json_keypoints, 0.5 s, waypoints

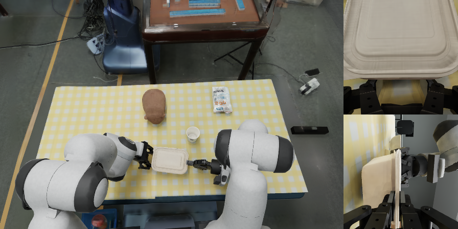R 340 -149 74, 23 97 -3, 1 3 100, 6. L 382 39 23, -12 -62 -77, -98 20 0, 51. Camera 79 -49 1147, 45 -2 -89, -7 -100 -1
{"right": {"points": [312.2, -265.3, 77.5, 339.9, -149.0, 60.7, 340.2, -148.2, 86.6]}, "left": {"points": [396.7, 113.5, 115.7, 347.2, 45.7, 23.0, 416.3, 31.6, 23.2]}}

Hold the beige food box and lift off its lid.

{"right": {"points": [308.5, -286.5, 82.9, 333.5, -168.9, 76.1, 333.4, -169.4, 96.1]}, "left": {"points": [395.6, 108.3, 117.2, 344.7, 40.7, 25.0, 413.7, 25.7, 25.0]}}
